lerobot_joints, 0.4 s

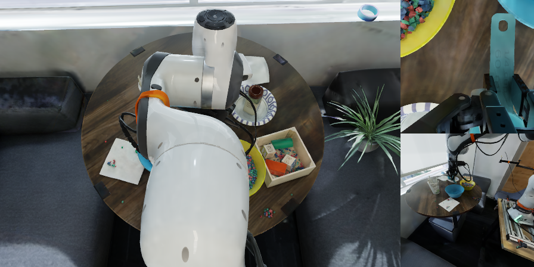R joints 2 28 -5 -89 3 119 23, 698 -34 100, 2 0 -100, 47 88 1, 21. Camera 275 -13 796, 46 1 -89, 1 -100 0
{"j1.pos": 1.6, "j2.pos": 28.4, "j3.pos": -5.5, "j4.pos": -88.6, "j5.pos": 2.9, "j6.pos": 119.3, "j7.pos": 23.2, "grip.pos": 23}

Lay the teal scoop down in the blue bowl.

{"j1.pos": 1.7, "j2.pos": 28.8, "j3.pos": -5.6, "j4.pos": -87.6, "j5.pos": 2.7, "j6.pos": 117.3, "j7.pos": 23.5, "grip.pos": 0}
